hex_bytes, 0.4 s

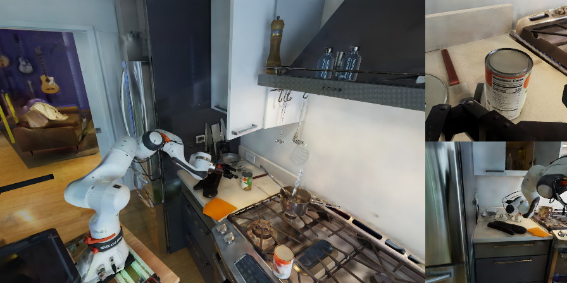R 171 742 1228, 94 33 2, 2 0 -100, 88. Camera 867, 0 38 93, 100 0 0

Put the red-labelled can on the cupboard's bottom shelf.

7F9802804800800800000
